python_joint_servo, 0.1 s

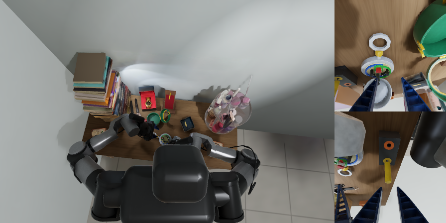R joints -29 -46 56 -130 -52 68 71, 178 16 110, -6 53 -84, -100 -6 3, 25. L joints -36 50 -49 -107 71 60 -38, 312 64 82, 2 -48 -88, 98 -16 11, 39. Camera 70 10 1239, 32 -1 -95, 1 -100 1
right.servo_j([-0.503, -0.809, 0.972, -2.264, -0.916, 1.183, 1.231])
right.gripper.move(0.025)
left.servo_j([-0.630, 0.878, -0.855, -1.871, 1.232, 1.054, -0.662])
left.gripper.move(0.039)

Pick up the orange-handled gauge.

right.servo_j([-0.389, -0.884, 0.873, -2.283, -0.978, 1.115, 1.374])
right.gripper.move(0.026)
left.gripper.move(0.040)
